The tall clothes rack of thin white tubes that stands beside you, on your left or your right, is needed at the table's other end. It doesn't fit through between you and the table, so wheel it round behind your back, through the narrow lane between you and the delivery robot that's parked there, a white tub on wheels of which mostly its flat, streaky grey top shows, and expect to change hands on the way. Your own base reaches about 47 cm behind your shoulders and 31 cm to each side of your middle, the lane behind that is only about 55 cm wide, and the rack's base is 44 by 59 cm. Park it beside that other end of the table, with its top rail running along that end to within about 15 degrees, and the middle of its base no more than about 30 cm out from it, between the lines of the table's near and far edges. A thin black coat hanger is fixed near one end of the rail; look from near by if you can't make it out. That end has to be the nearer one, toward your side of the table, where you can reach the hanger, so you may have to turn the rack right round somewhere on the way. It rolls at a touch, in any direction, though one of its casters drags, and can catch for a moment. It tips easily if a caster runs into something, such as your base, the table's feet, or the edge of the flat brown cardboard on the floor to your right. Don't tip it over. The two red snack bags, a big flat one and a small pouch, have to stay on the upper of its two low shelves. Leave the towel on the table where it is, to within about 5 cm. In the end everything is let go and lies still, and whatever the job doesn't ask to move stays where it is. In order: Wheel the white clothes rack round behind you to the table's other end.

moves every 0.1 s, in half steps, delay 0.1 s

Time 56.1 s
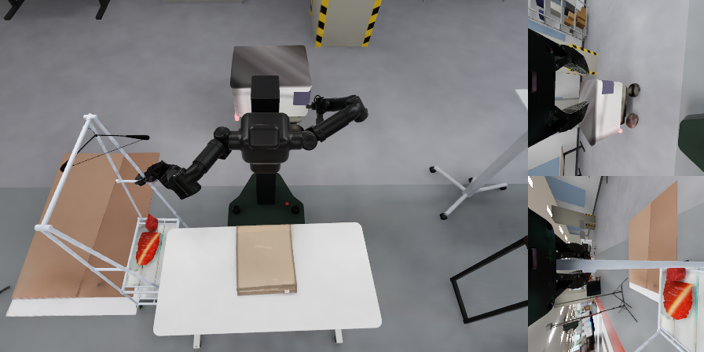C557 R304900501414550496506502400016e406817453 L582899660495571571400501493066e617798555

R504504464
R504504472
R502504481e500490502
R503504485e497490503
R502504489
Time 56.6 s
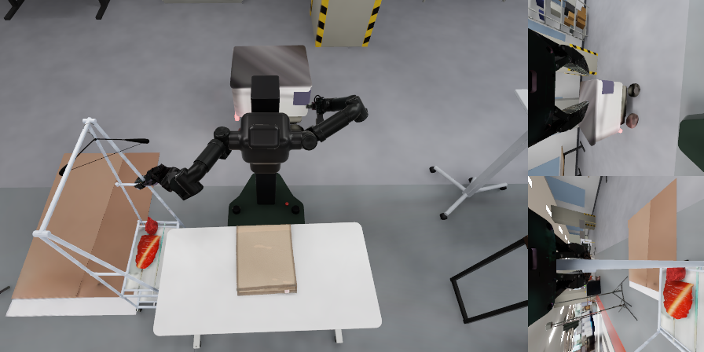C557 R304901497414550495506501400016e408815452 L582899660495571571400501493066e617798555

R502504489
R502504491
R502504491
R502504491
R500504492
R501504496
